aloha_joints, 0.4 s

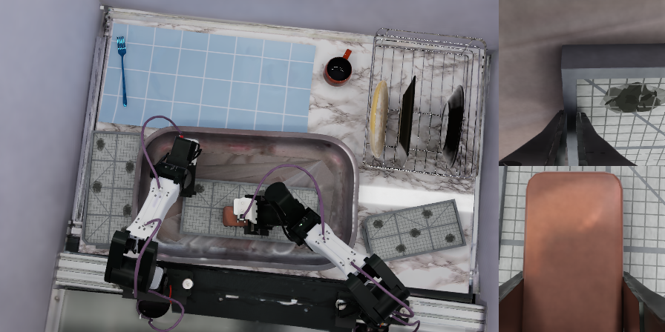R joints 50 104 55 4 -36 -31, 206 78 51, -10 82 -56, 99 10 -3, 52. L joints -10 95 56 -45 0 -12, 260 257 27, 11 -1 -99, 4 -100 1, 7. Camera 148 55 1505, 14 2 -99, 13 -99 0
[-0.182, 1.664, 0.985, -0.778, 0.007, -0.203, 0.08, 0.868, 1.816, 0.964, 0.062, -0.636, -0.534, 0.61]

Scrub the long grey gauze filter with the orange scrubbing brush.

[-0.184, 1.682, 0.959, -0.761, 0.013, -0.215, 0.00, 0.988, 2.008, 1.209, 0.064, -0.497, -0.427, 0.15]
